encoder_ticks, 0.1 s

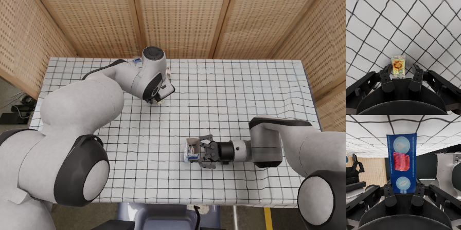R joints -17 33 5 -134 72 90 -32, 395 -75 106, -10 99 -2, -100 -10 0, 50. L joints -3 45 -12 -93 16 135 71, 665 99 21, -1 4 -100, -66 75 4, 57. Camera 255 -5 857, 36 2 -93, 8 -100 1
1859,2427,2109,525,2864,3072,1687,50,2013,2557,1913,988,2225,3588,2851,57

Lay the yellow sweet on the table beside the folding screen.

1855,2443,2112,533,2875,3064,1681,10,2030,2570,1896,995,2215,3601,2887,56
